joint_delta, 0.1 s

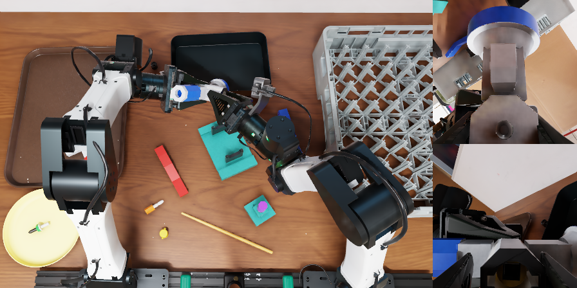R joints 32 116 42 73 -13 50, 408 42 161, 71 70 0, 45 -46 -76, 48. L joints -2 122 85 -37 71 -72, 426 78 147, 7 -94 -32, 82 -13 56, 36. Camera 29 38 898, 34 1 -94, 1 -100 0

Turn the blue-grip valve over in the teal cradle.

R487457445524491500501 L499500500500507501464
